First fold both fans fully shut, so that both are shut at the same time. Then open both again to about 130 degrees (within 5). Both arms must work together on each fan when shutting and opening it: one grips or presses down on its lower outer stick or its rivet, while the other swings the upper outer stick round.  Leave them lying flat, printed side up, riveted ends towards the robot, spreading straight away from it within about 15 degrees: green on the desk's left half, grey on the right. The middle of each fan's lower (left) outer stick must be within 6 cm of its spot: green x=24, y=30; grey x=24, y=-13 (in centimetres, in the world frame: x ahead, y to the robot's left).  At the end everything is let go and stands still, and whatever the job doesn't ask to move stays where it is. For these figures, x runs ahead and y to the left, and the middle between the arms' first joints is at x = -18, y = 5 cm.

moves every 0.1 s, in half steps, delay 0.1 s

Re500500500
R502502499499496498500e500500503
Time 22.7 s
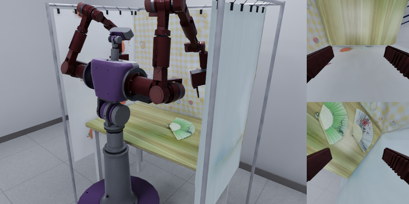C520 R580607577519596522598480501092e520484498 L436607696501600499437500422092e413492617

R503504497496492498500e502500506
R504504499495488497500e505500506
R503506500495484497500e506500508
R503508500492480496500e509500511
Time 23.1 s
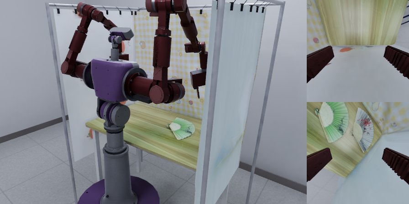C520 R581607577519596521597479508092e521484499 L436607696501600499437500422092e413492617

R506510500492476496500e513500512
R507512502490474495500e514500514
R506514500490472495500e514500517
R507514502490468495500e514502517
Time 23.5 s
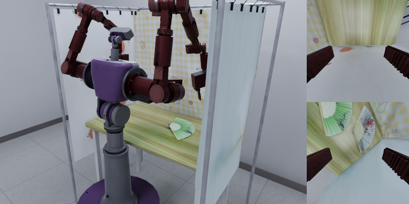C520 R582610577518597518593477528092e524484502 L436607696501600499437500422092e413492617

R508516501488466495500e518502519
R508518501486462496500e521502522
R510518502486458496500e522504523
R510518502488458495500e521504522
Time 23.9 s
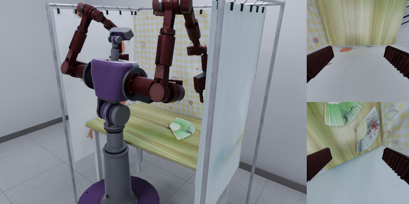C520 R583613578517598514580478555092e528484506 L436607696501600499437500422092e413492617

R510522502485456495500e522504523
R510522502485454495500e526506525
R510524502486452496500e526506525
R510524502485450497500e526508528
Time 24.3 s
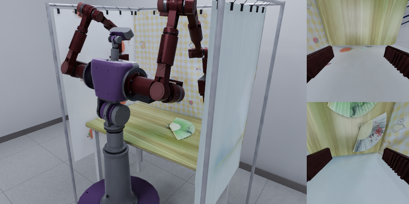C520 R586618578516598510555482581092e533486511 L436607696501600499437500422092e413492617

R510526502485448497500e526508528
R511528501485446497500e529510528
R511528501483446499500e529512528
R510528502483448499500e527512529
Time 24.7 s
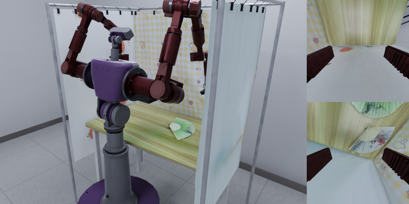C520 R588623579515599505517492598092e539488517 L436607696501600499437500422092e413492617

R510528502484446500500e526512528
R511528501484444500500e528514526
R513530500484446500500e528516526
R510532499486446502500e529516528
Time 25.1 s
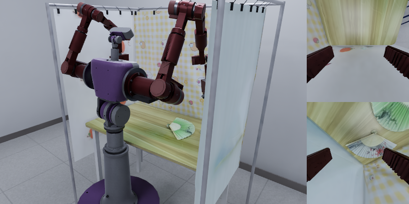C520 R590629580514599499475504597092e546491523 L436607696501600499437500422092e413492617

R510532499484444503500e529518528
R510530499484444503500e526518528
R510532499485446504500e525518526
R510532499485446504500e526520525
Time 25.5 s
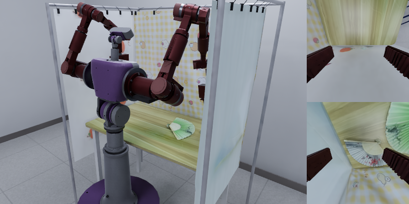C520 R592636580513599494436513576092e552494529 L436607696501600499437500422092e413492617

R510530499485448504500e525520523
R509530498487448506500e522520523
R509532498488450505500e521520522
R509530498488452505500e522520520
